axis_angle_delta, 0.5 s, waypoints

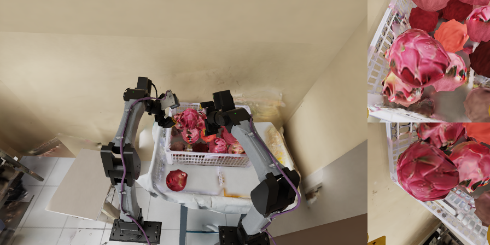R 427 -40 268, 56 37 -74, -73 -20 -66, 92. L 451 107 269, 31 -70 -64, -95 -26 -17, 93. Camera -93 40 885, 62 2 -78, 5 -100 2

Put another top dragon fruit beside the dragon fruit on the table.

right position: 1.0 -0.3 -1.1; rotation: -0.20 0.74 -0.65 4.3; gripper: 9.3
left position: 1.8 -0.4 -0.6; rotation: 0.33 0.24 -0.91 1.9
